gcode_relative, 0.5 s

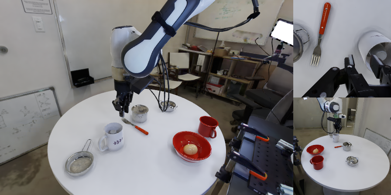R 630 170 151, 1 -1 -100, -28 96 -2, 34. Camera 231 523 510, 55 -70 -47, -77 -64 6

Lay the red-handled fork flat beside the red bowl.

G91 G1 X-16.4 Y-65.7 Z-73.8 A-0.1 B-0.1 C-11.3 S33.3
